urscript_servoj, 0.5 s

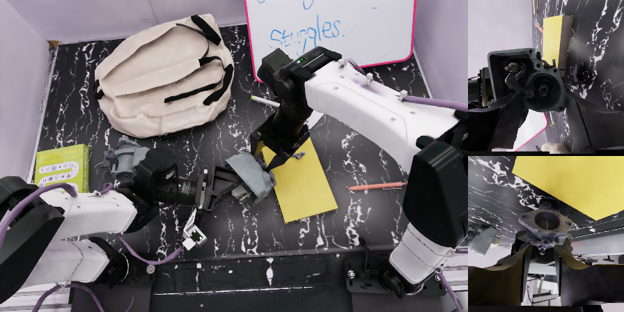R joints 36 109 86 -68 -19 76, 232 -33 113, -20 25 -95, -65 -76 -6, 37. L joints -35 88 14 42 58 109, 181 30 82, -9 -96 -27, -10 28 -95, 62. Camera 9 -19 717, 36 8 -93, 2 -100 -8
servoj([0.6296, 1.9039, 1.4982, -1.1806, -0.3345, 1.3244]) # right
rq_move(144) # right
servoj([-0.6055, 1.5378, 0.2369, 0.7415, 1.0037, 1.9104]) # left
rq_move(71) # left

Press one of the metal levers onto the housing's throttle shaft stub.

servoj([0.6298, 1.8859, 1.4917, -1.1952, -0.3219, 1.3304]) # right
rq_move(255) # right
servoj([-0.6004, 1.5353, 0.2416, 0.7188, 1.0032, 1.9134]) # left
rq_move(192) # left
